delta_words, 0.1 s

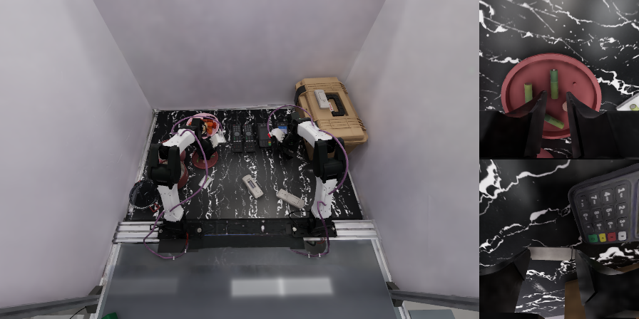R 268 919 577, -19 98 8, 39 0 92, 61. L -173 921 564, 44 89 12, 28 0 -96, 28. Camera 952, 0 86 50, 100 0 0

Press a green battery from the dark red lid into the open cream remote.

R right 0 tipaway 0 close 6 L left 1 down 8 away 1 tipaway 0 open 1
